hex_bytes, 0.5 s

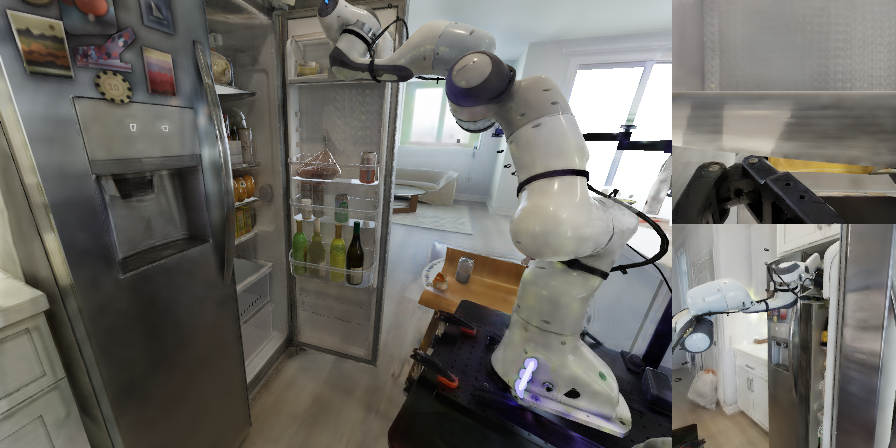R 93 -228 1175, 37 33 87, -92 -2 40, 78. Camera 1254, 1 30 95, 100 -2 0

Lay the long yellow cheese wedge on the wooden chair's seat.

8028017FE8008008001F0
